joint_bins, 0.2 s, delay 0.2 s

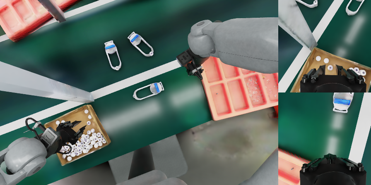R joints 66 49 -144 99 42 -6 -47, 362 -368 63, -19 -4 -98, 96 21 -19, 4. L joints -63 -41 127 -129 -91 27 -9, 316 152 106, 17 -30 -94, -86 -50 0, 29. Camera 280 -111 871, 10 -2 -99, -35 -94 -2

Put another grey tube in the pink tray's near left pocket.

144 112 108 136 117 128 123 5 128 128 128 128 128 128 128 84
